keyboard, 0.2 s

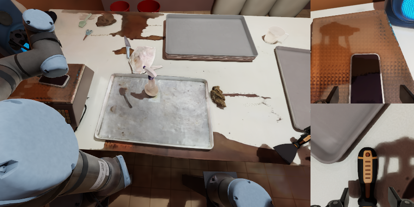R 778 719 137, 0 100 0, 48 0 -88, 60. L -533 516 446, -56 82 12, 21 0 98, 88. Camera 773, -1 90 44, 100 1 0

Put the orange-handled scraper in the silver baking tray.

R> f3
